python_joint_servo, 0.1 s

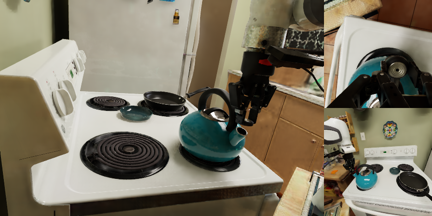R joints 25 -33 16 -148 14 116 55, 263 265 193, -7 4 -100, 40 91 1, 38. Camera 111 807 370, 58 -74 -33, -75 -65 13
arm.servo_j([0.443, -0.581, 0.279, -2.582, 0.251, 2.020, 0.969])
arm.gripper.move(0.038)

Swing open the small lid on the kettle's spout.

arm.servo_j([0.456, -0.479, 0.183, -2.488, 0.338, 1.892, 0.862])
arm.gripper.move(0.000)
